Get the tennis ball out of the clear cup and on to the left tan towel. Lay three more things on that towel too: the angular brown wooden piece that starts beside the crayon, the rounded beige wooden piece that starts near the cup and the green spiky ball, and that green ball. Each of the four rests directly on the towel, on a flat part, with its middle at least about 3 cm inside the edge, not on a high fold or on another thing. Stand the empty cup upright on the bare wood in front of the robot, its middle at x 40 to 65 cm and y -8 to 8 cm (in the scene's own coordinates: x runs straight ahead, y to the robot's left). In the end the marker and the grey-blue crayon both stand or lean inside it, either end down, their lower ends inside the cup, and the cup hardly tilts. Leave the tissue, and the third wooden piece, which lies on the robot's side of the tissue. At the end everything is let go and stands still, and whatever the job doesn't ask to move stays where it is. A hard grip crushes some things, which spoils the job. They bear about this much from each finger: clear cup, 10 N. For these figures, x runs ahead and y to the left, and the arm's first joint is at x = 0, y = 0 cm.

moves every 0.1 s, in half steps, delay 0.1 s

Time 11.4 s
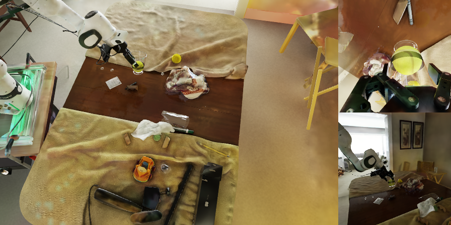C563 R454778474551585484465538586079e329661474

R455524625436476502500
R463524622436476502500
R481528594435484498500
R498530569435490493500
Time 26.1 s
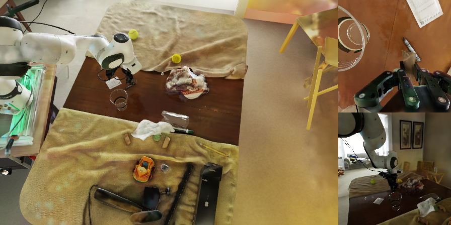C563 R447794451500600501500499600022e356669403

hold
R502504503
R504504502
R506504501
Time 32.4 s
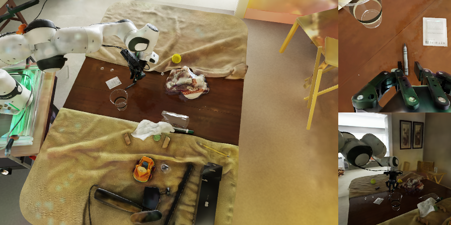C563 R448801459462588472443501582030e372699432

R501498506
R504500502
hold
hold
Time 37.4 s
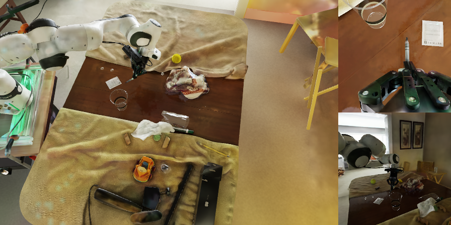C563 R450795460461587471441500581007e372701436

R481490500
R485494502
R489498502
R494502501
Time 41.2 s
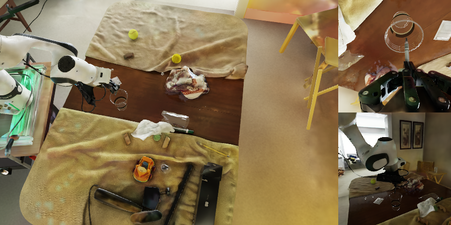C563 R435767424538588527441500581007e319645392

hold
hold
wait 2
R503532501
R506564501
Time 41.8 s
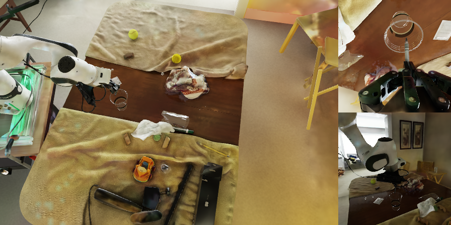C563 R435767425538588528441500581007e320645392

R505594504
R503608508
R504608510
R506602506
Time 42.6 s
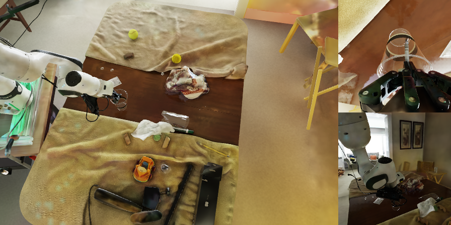C563 R433792425537588528442498581007e335655389

R521506496
R518500496
R517498494
R516498495
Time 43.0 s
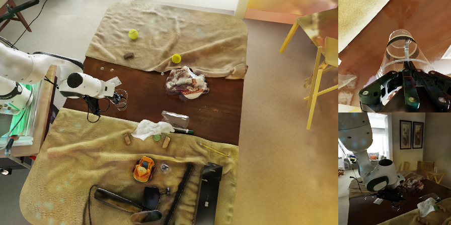C563 R434793425537588529442498581007e337657389

R514498496499498498514
R509500499500500500509
R503500501501502502509
R501502502
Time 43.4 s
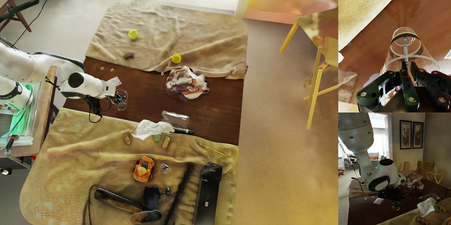C563 R436793425538588528440500580015e338657389

hold
hold
hold
hold
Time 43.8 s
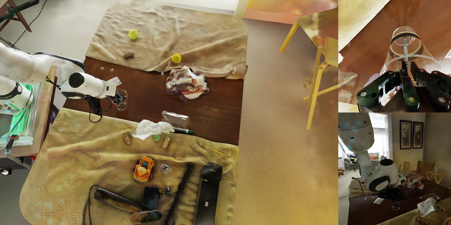C563 R436793425538588528441500581015e338658389

hold
hold
hold
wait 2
R497460499
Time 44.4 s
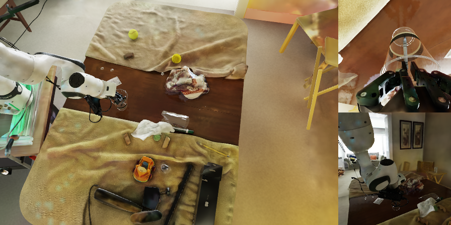C563 R436793425538588528441499581015e338657389

R497420499
R508390483497496499528
R515374460491494501528
R543408417479486501526
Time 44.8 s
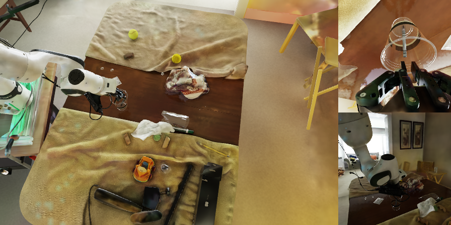C563 R439784426538588530440498580022e334655388

R570446388472476501517
R594480371469468500508
R610498366469464500500
R621510368472464501500
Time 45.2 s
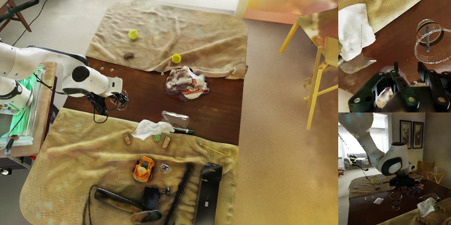C563 R448774409534592520433509574044e330653388

R629518375475462501500
R635522376477462500500
R639522376477460500500
R642530376474460500500
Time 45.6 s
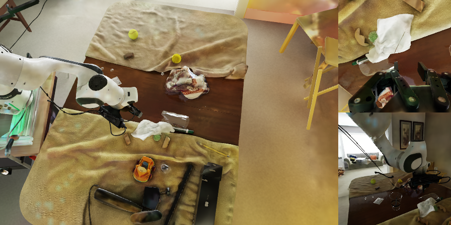C563 R463774388530595510422518560044e339662384

R645538377474458500500
R638566400478464499500
R629590420483468499500e603662514
R610616450487476498500e595664524
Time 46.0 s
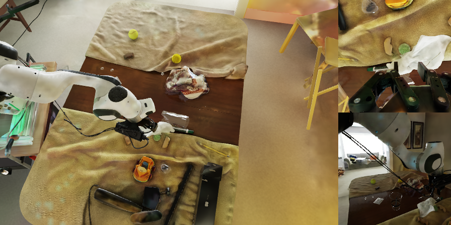C563 R480779369528596502413524543044e350677381

R595630471491480496500
R569594490495486496500
R551554494498490497500
R535516492500494496500
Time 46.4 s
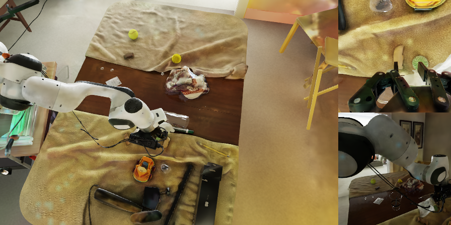C563 R490796365527596499410525535044e360695384

R525492491500494496500
R517486494500494496500
R513490499501494497500
R510496505
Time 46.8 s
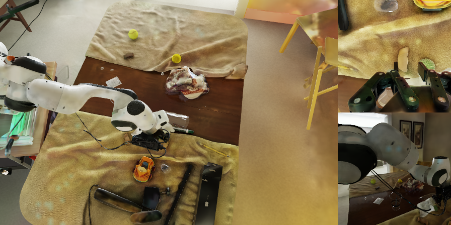C563 R492797363528596498410527534044e362700385

R507502507
R505504508
R503504508
R500502504
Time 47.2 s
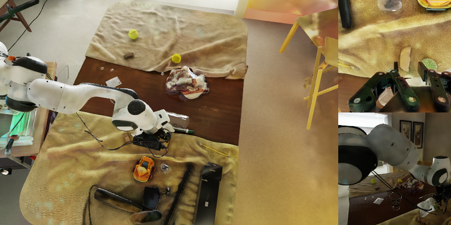C563 R493797364528596498409527532044e362700385

hold
hold
hold
hold
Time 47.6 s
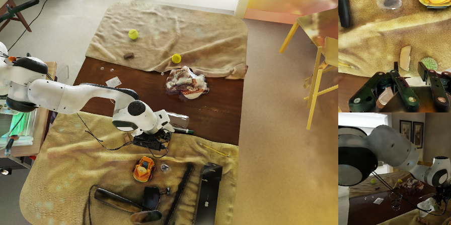C563 R493797364528596499410527533044e363701385

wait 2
R503522498
R511546495500502500500
R517566494
R522576493500504500500
R525566494
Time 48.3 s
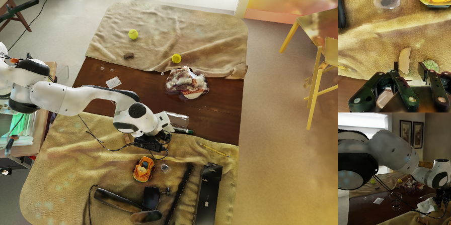C563 R494802364528596500410526534044e363705386

R525552494
R520530495
R512520497
R508510497497500499460
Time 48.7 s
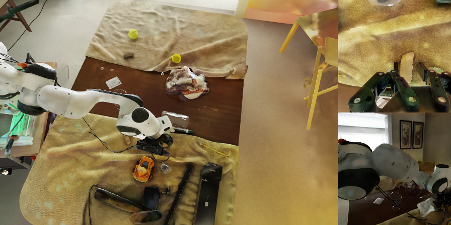C563 R496809364528596501410526535044e365714388

R505504497497500499460
R505500497497500499460
R502500499497500499468
R500500500498500501473
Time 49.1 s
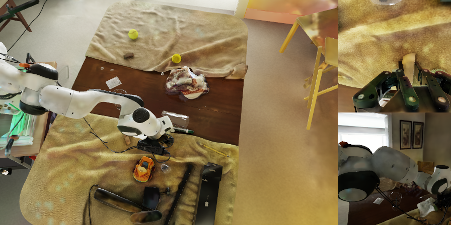C563 R497810363529596500410527535027e366716390

R500500500498500501473
R497464499500500500473
R497426499
R497390499
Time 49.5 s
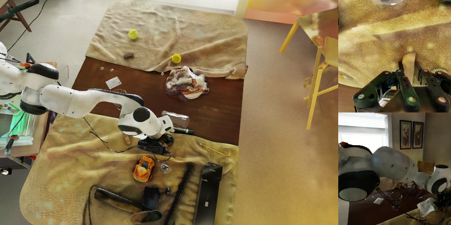C563 R498809363529596499410527534027e366715390

R492366503
R484396508
R476436510503500505490
R471476511503500505490
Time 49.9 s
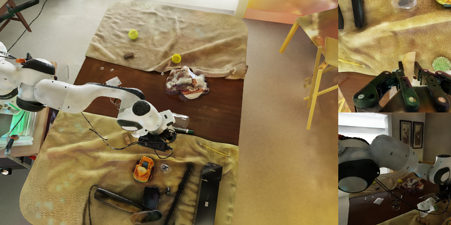C563 R501793362531595498411530534027e366709390

R471498511503502505490
R473502510503502505490
R476498508
R480496510
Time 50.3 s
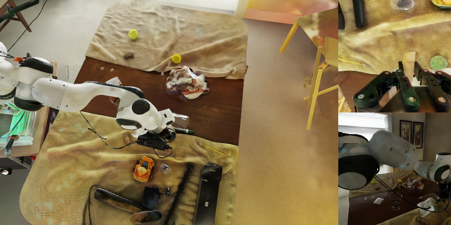C563 R499791362530595498411529534026e365706389

R481506519
R481520526503498505490
R483532529501496506490
R489532524
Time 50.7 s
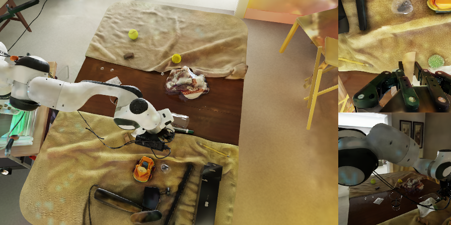C563 R498788361530596499411528536026e364702388

R497522514
R503510501
R507500493
R507498493
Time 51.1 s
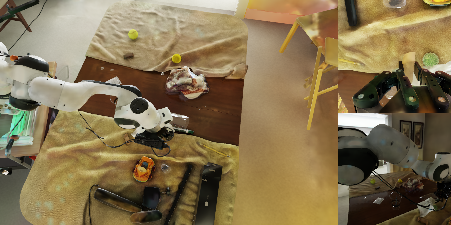C563 R496791364527596500410526535026e364702387

R507498493
R506500494
R506500494
R504500495
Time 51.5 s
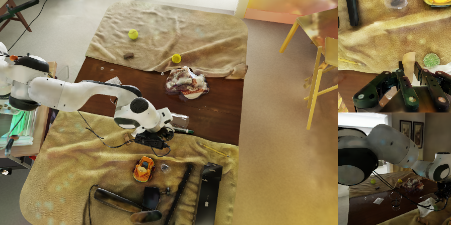C563 R496791364528596499410526534026e364702387

R505500497
R503502498
R503504498
R503504501
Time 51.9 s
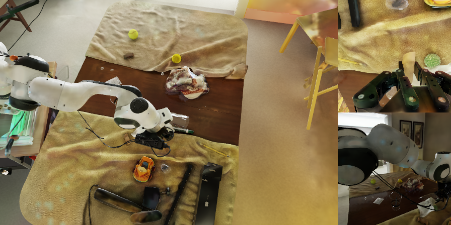C563 R497790363528596499410527534026e364702387

R503506501
R503506501
R501504502
R502500503
hold
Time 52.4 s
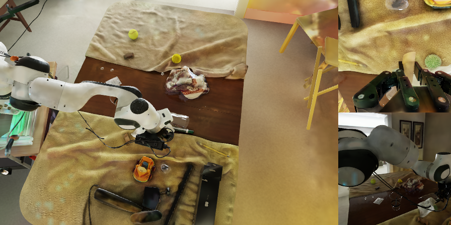C563 R497791363528596499410527535026e364703387

hold
hold
hold
R496502498
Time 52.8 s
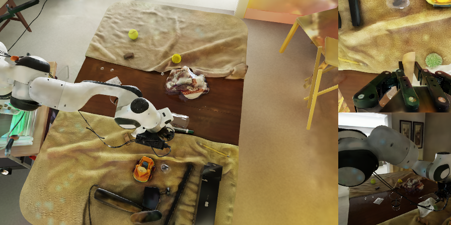C563 R497791364529596499410527535026e364702388

R496502498
R485470544500512500490
R476438590500522500490
R463426641500530500490
R444424671499530503490
R425446679498530504490
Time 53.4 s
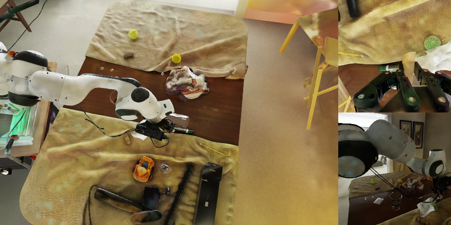C563 R499785376530595498414528544026e364696391

R412470673496528505490
R405488665495528503490
R405496662497528502490
R409496660497528502490
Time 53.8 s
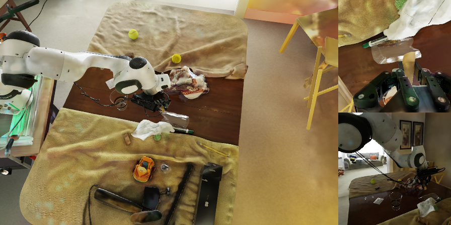C563 R493780406528596494421527555026e363681401

R411494659498528501490e471414589
R415492659497528499490e471424593
R418492659497528499490
R420490660500528500490
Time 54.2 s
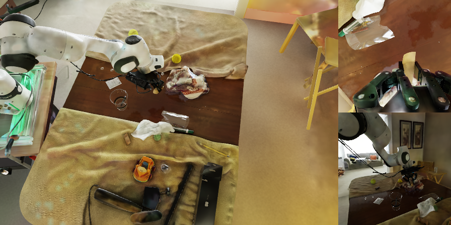C563 R485781433526596490428527564026e362673414

R421492657498528501490
R421494650497530502490
R422496647497530502490
R426494647495530503490
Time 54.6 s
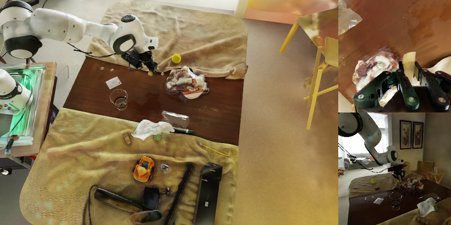C563 R478780462526596488437526573026e361670428

R433494645495530503490
R440492646495530503490
R446496649497530502490
R452506654497530502490
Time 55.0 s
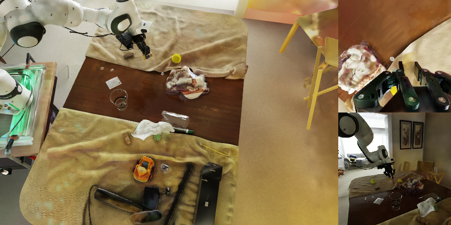C563 R468779488524596484447527580026e359671441

R456514657499530503490
R463546645499530503490
R467572633500530504490e508604601
R480606593500526504490e512612584
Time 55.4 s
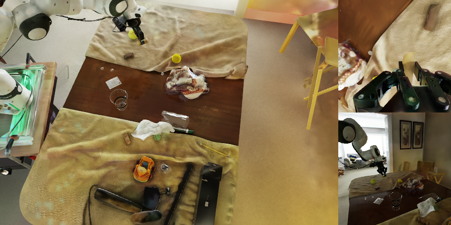C563 R461779513523595480457528586026e358677454

R491626557500522504490
R500634523500518504490
R506632501501518506490
R508606495503514505490
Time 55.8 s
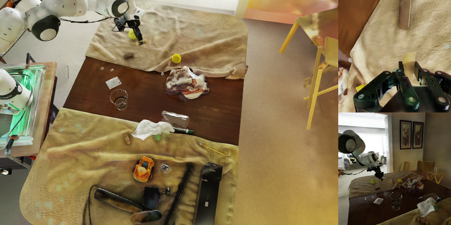C563 R458796524521595477465529589026e359691465

R508580497505510504490
R506546501504506502490
R505522504506504501490
R503510505506504501490
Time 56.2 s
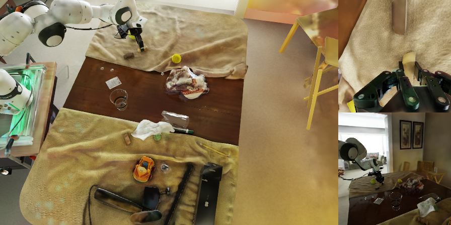C563 R458808523519595476468529590026e361700466

R501506502
R500506500504504502526
R497508499504504502526
R497510499504502502526
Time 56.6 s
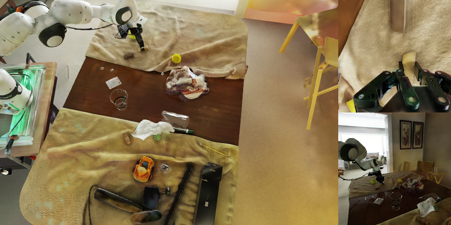C563 R459807523519595476468529590029e361701466

R497508499503502501519
R497506499501500502510
hold
hold
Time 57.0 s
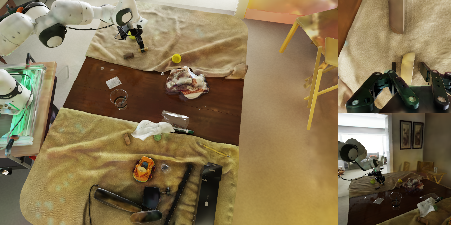C563 R459809523518596477469527591052e361701466

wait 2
R494466506
R488434515
R487386513504508502500
R482346509507516503500
R484342456513530506495
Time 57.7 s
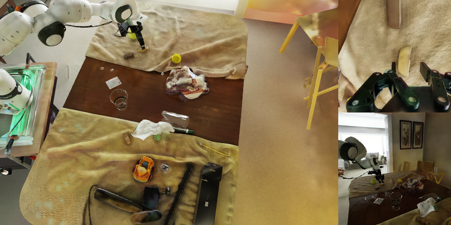C563 R460801526519596480470525592052e361698466

R485354408517540508495
R487402350519546512500
R484446315519546512500
R482478304519544512500
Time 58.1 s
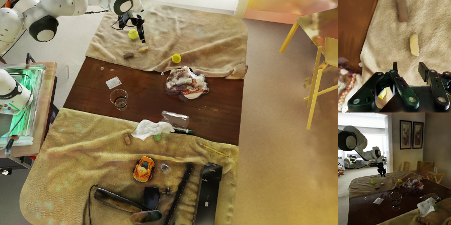C563 R464782516514598486488516598047e360685458

R476494310520544509500
R471498318521542508500
R471494325521542508500
R472490329520540506500e468426411
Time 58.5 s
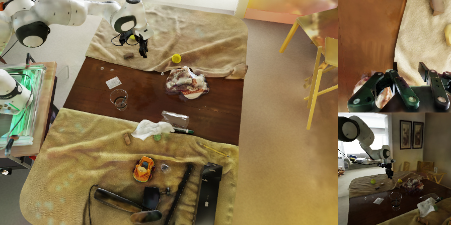C563 R468781487508599494510505599047e361674442

R475486332520540506500e467434417
R478486332520538506500
R480488331522536505500
R484490331522536505500
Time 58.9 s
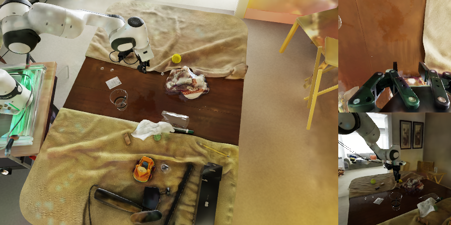C563 R470781460506600504533494594047e359669429

R487492331521534503500
R489492335521534503500
R492492340521534503500
R494492343522534505500
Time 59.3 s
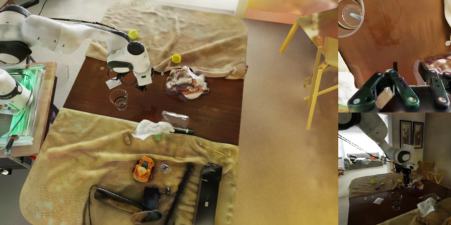C563 R472781432506599514552485584047e358668417

R499492343522534505500
R504494344523534507500
R510498345524534509500
R514502345524534509500
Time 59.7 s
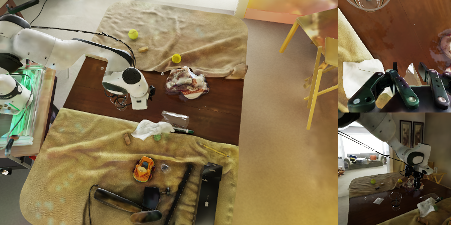C563 R473779405510597522569477569047e357669405

R520504346526534507500
R523506344526536507500
R528508344528536506500
R534538366529540508500
